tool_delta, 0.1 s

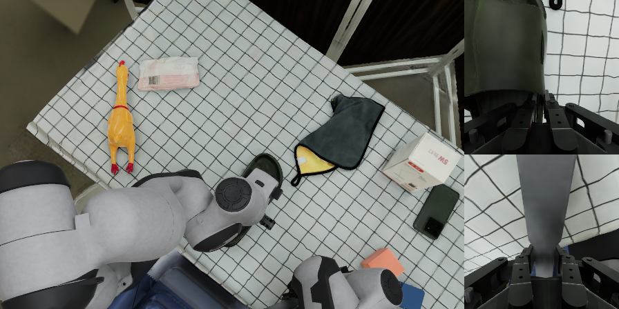R 148 1176 -133, -49 85 -19, 36 0 -93, 25. L 62 1167 86, 18 98 -5, 80 -18 -58, 6. Camera 1237, 0 98 21, 100 0 0

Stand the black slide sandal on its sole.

R513497518500500500481 L504494522500501500498
